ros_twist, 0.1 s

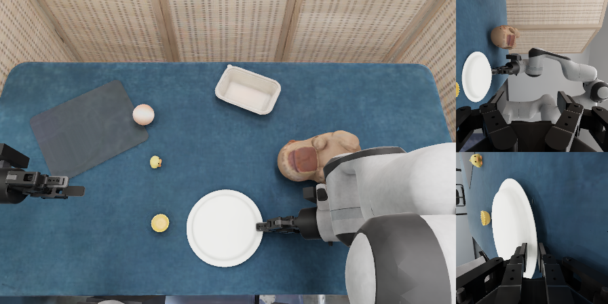R 275 -118 31, -6 81 -59, 4 -59 -81, 15. L 300 312 227, 6 -100 0, 0 0 100, 68. Camera 162 -20 872, 35 2 -94, 7 -100 1

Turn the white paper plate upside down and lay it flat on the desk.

right_twist: {linear: {x: -0.001, y: -0.011, z: 0.002}, angular: {x: 0.00, y: 0.00, z: 0.00}}
right_gripper: {position: 0.015}
left_twist: {linear: {x: 0.000, y: 0.000, z: 0.000}, angular: {x: 0.00, y: 0.00, z: 0.00}}
left_gripper: {position: 0.068}
